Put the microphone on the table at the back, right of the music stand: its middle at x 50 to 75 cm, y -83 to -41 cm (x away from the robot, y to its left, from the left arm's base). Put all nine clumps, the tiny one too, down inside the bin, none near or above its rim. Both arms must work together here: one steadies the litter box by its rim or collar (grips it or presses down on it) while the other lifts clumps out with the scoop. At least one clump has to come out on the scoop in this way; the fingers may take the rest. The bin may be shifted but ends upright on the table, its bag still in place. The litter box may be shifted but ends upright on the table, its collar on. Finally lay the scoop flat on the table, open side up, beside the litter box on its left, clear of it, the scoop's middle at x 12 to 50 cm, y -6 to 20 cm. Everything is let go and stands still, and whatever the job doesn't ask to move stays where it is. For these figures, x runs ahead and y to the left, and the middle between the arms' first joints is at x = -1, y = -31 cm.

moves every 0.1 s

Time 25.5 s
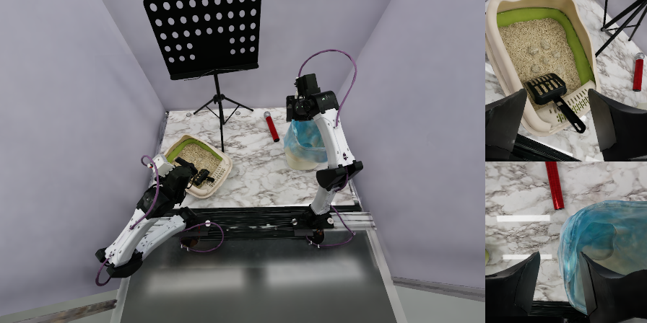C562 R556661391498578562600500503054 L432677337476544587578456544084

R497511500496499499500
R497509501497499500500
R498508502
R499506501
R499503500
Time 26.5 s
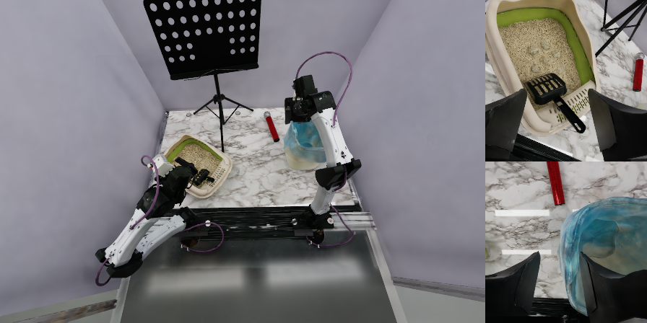C562 R555664390498581559600500504054 L432677337476544587578456544084

R501498501
R501498501
R501497501
R501497501
R501497501
R501497501
R501497501
R500497501
R497498495502496498500 L500500500500500500473
R493499490503492497500 L500500500500500500473
R486501476505482492500 L500500500500500500480
R477498463509472489500
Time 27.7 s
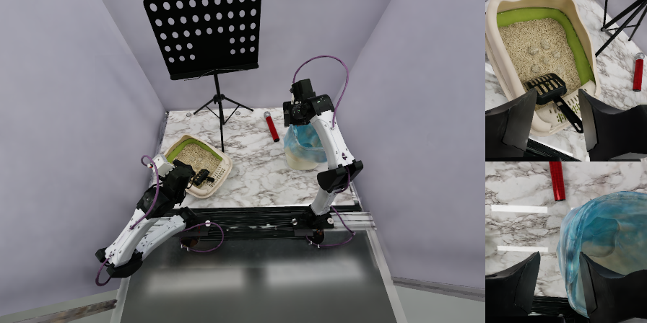C562 R553667386496582557599496512054 L432677337476544587578456544057

R470495454513463486500
R468493453516459485500
R468494456517458484500 L495502500497498500500
R468498459516458483500 L491504500495497501500
R468502460515458482500 L478509500487493502500
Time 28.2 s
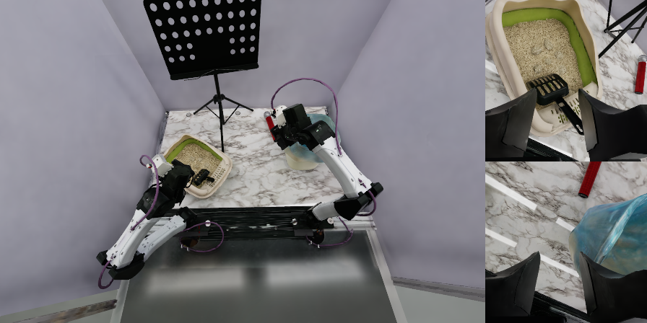C562 R540668365477575562579477557054 L429678337472546585576457548057

R469504459515458481500 L470512500481490503500
R468505460515459481500 L463515501475489503500
R466506461516461481500 L465515502472491502500
R459509465516463481500 L467516501472494501500
R454513469517465481500 L469515501472495500500
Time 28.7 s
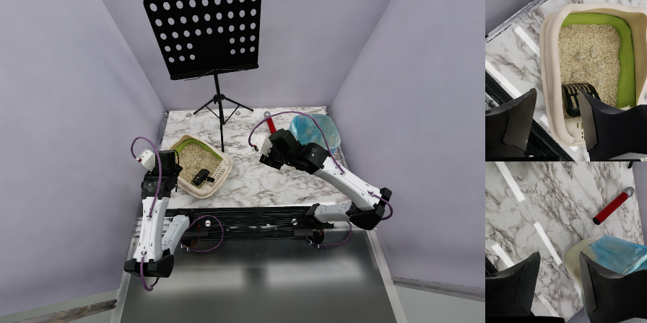C562 R527671348461573556538457582054 L413685337452565559562478575057

R445516475517468482500 L473511500477496500500
R439518480518470483500 L476507499481496500500
R432522484518472483500 L484503499488498501500
R428526486519473483500 L489498497492499501500
R426525486519473484500 L495494498497500501500
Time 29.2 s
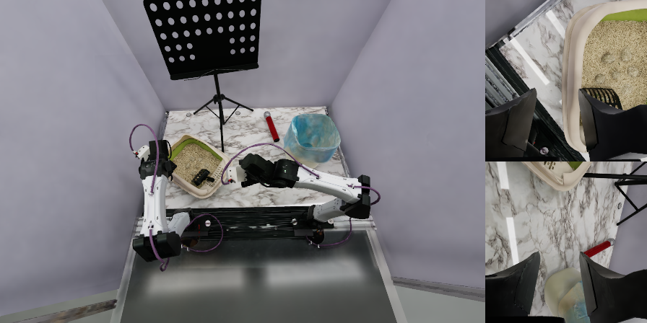C562 R503679336452573549491440580054 L404691338447577536556499583057

R425522486520473485500 L497493499
R424516486519473487500 L498494499
R423510486519473489500 L498494499
R432506488517476491500 L498494500
R442505490516479492500 L498494500
